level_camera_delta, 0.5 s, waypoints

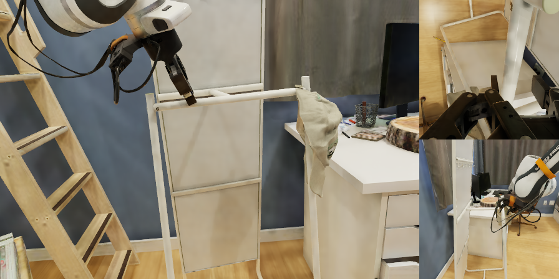R -54 75 658, 31 88 37, -16 -33 93, 45. Camera 349, -2 28 96, 100 8 0

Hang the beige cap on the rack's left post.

R540486436494492494499
